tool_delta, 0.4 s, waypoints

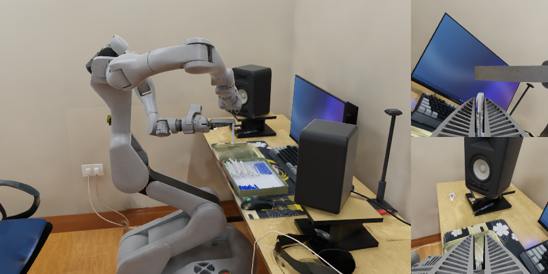R 133 579 1942, 18 58 80, 98 -7 -17, 15. L 127 626 1919, 98 -11 -14, -18 -57 -80, 11. Camera 819, 0 34 94, 100 0 0

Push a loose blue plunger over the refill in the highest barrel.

R454519444506484493502 L500500500500500500489
